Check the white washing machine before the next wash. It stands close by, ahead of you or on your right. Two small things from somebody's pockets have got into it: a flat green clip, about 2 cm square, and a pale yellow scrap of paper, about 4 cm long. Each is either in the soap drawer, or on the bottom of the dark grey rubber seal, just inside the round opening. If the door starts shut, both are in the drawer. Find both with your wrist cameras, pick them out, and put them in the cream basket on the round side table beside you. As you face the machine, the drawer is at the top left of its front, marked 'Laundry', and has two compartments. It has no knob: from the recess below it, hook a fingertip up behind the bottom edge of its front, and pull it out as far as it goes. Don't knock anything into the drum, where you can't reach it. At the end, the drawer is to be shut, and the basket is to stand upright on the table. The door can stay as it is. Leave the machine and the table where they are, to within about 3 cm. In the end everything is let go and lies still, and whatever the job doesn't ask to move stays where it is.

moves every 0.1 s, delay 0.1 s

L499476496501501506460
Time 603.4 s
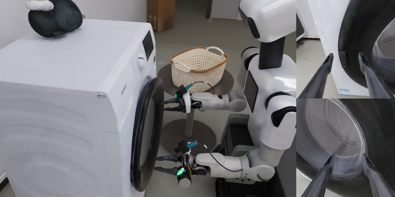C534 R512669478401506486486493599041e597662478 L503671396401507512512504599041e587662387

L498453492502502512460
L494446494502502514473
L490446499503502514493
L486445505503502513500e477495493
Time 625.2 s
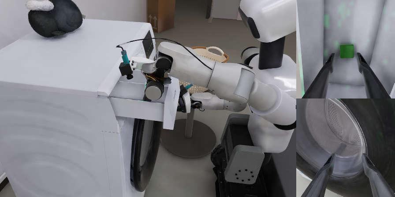C534 R512669478401506486486493599041e597662478 L493608393467594503507499600035e551584380

L501503500500500498500
L501504500500500497500
L500504500
L500503500
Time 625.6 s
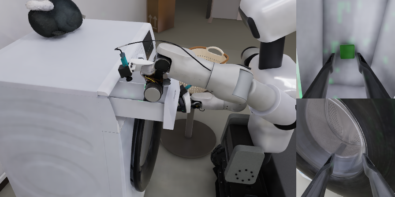C534 R512669478401506486486493599041e597662478 L494609392470595503507499600035e550585381

L500503500
L500503500
L500502500
L500502500
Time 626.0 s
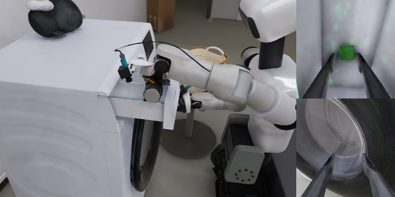C534 R512669478401506486486493599041e597662478 L493610393470595503507499600035e550585381

L500503500
L500503500
L500502499
L500502499
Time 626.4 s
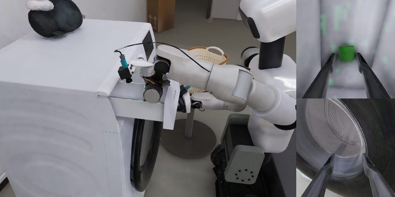C534 R512669478401506486486493599041e597662478 L493610393470595503507499600035e550585381

L501503500
L501503500
L500501499
hold
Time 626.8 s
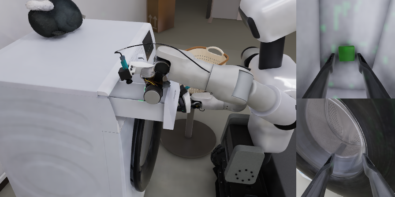C534 R512669478401506486486493599041e597662478 L494611393470595503507499600035e550585380

hold
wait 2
L500501500500499499480
L500501500500499499480
L500501501500500500489
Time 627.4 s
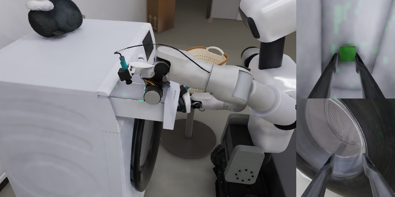C534 R512669478401506486486493599041e597662478 L493611392470595503506499600024e550585380

L500501501500500500494
L501501501500500500494
L501501501500500499494
L501501501499501499504
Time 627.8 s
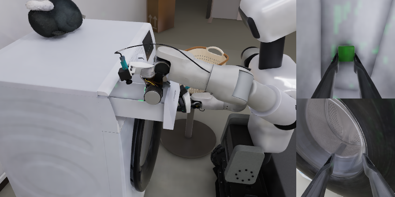C534 R512669478401506486486493599041e597662478 L493611392470595503506499600022e550585380

hold
hold
hold
hold
R503495499499498501487 L500498500
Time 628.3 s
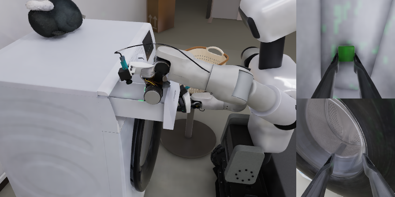C534 R512669478401506486486493599041e597662478 L494611392470595502506499600022e550585380

R505489497497496501487 L500496500500500501500
R506488497497496501493 L500494500501500503500
R506488498497496501500 L500492500
R507488498497496501500e507499510 L500492500500499502500
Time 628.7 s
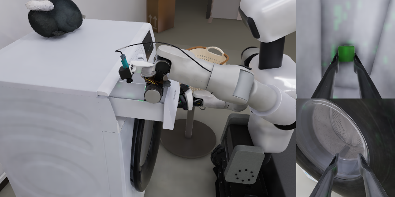C534 R514664476402503481481497598029e599662479 L494610392469595503507499600022e551585380

R506490498497497501500e506499510 L500493501500500502500
R507481493495493501500 L500481501500500509500
R509470490492489502500 L501468500501500516500
R509465489491488503500 L503466500501502518500
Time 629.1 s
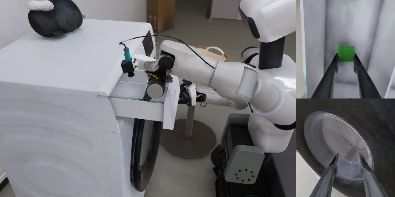C534 R517657474404500472472504596029e601661481 L494605393460592503507500600022e553582378

R507466488491488503500 L504471500500504517500
R504475491494491502500 L503480501499504511500
R502483494497495501500 L502488501499504507500
R501486494497495500500 L502492502499505506500
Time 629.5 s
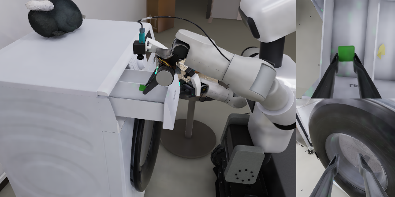C534 R519645470409493459458514590029e600661483 L495595393444582505512502599022e558578373

R500486495496495500500 L502492501499505505500
R500486495497496500500 L502492501499504505500
R500490497498497500500 L502493501499503504500
R500490496498497500500 L502494502499504503500
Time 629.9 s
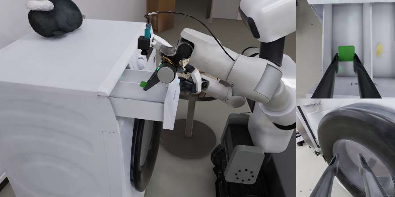C534 R519640467412492453452518586029e598661484 L496593393439579507518505598022e560577371

R500488495498496499500 L501495503498505503500
R500486494498495499500 L501495502498505503500
R499486494497495499500 L502495502498505503500
R499486494497496499500 L502495503498505503500
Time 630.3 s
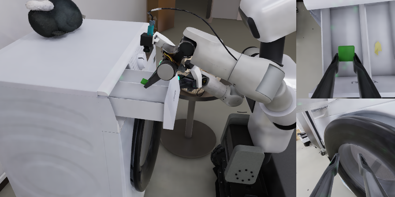C534 R519635465415491448447522582029e595660484 L496592394437577510524508597022e561577370

R499489495498497499500 L501495503499505503500
R499489495498496499500 L501495502499505503500
R499487494498495499500 L502496502498505503500
R499486494498495499500 L502496503498505503500
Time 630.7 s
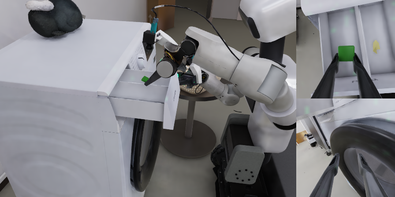C534 R519630463418491443443527578029e591660485 L497590395435575512531511594022e562576369

R499487494498496499500 L502496503499505503500
R499486494498496499500 L502495503499505503500
R500487494498496498500 L501495503498504503500
R499488494499496498500 L501496503498505503500
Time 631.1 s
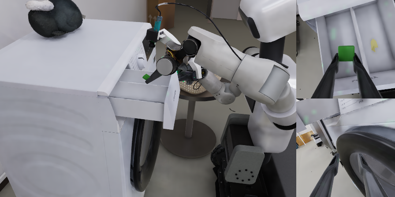C534 R519625460422491439439531573029e586658486 L497590396434573515537515592022e563576368

R499487493499495499500 L502497504498505503500
R499487493498495498500 L503496503498505504500
R498487493498496498500 L503496504498505504500
R498487493498496498500 L502496504499505503500
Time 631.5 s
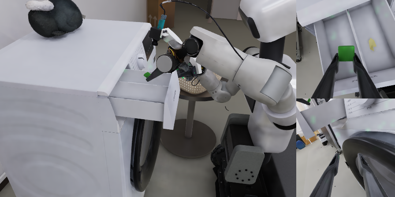C534 R518619458426492434435534568029e581656486 L498589398432571518543519588022e563576368

R499488493498495498500 L502496503499505503500
R499488493498495498500 L503496503499505504500
R498488492498496498500 L503497504498505504500
R498487492498496498500 L503497504498505503500e498504496
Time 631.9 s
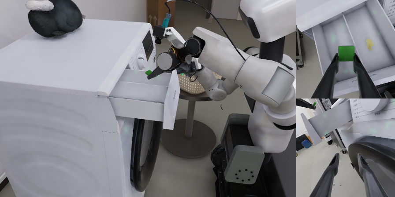C534 R518615455430492429432538563029e576654486 L499588399431569522549523584022e564576366

R499487492499495497500 L503496504498505503500e498505496
R499487492499495497500 L502498504499505503500
R499489493498496498500 L502498504499505503500
R498489493499496498500 L502498504498505502500
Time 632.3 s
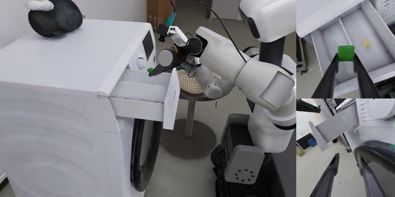C534 R517609452434493425430542558029e571651485 L500587401429566525554527580022e564578365

R498489492499495497500 L503498504498505503500
R498488491499495497500 L503498504498505504500
R498488491499496497500 L503497504499505503500
R498487492499496497500 L503496505499505503500
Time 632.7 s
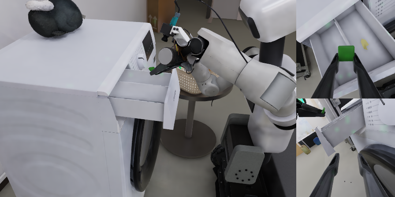C534 R516605449439495421429546553029e566647484 L501587403429565528559531575022e564578364

R498489493499496498500 L502497504498504503500
R498490492500496498500 L502497504498504503500
R498490491500495496500 L503497504498505504500
R498488491500495496500 L503497504498506504500
